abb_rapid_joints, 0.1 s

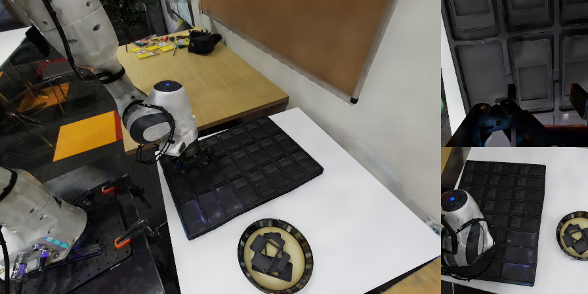R joints 1 22 -2 -149 -2 172 102, 429 -6 90, 1 -1 -100, 98 -19 1, 63. Camera 304 -496 696, 31 63 -71, 85 -52 -10
MoveAbsJ [1.3,22.0,-2.2,-148.8,-2.1,171.8,101.5], vmax, fine, tool0;
g_MoveTo 63.4;

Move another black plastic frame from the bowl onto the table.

MoveAbsJ [2.4,20.8,-2.9,-149.6,-1.6,171.2,102.4], vmax, fine, tool0;
g_MoveTo 63.5;
